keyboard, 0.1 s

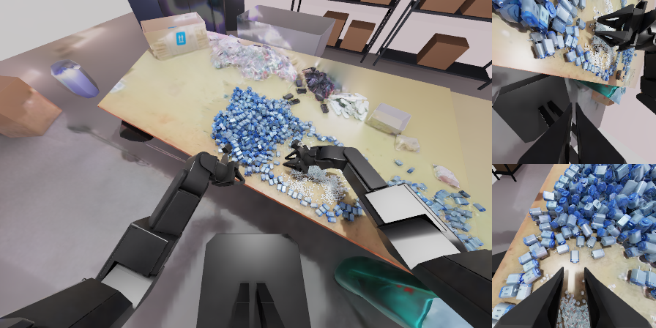R 171 552 329, -68 67 29, 38 -1 92, 32. L -21 485 208, 68 73 0, 73 -67 -15, 5. Base. Camera 601, -1 87 50, 100 1 0

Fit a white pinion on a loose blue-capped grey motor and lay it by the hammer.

R> a1 f1 L> x1
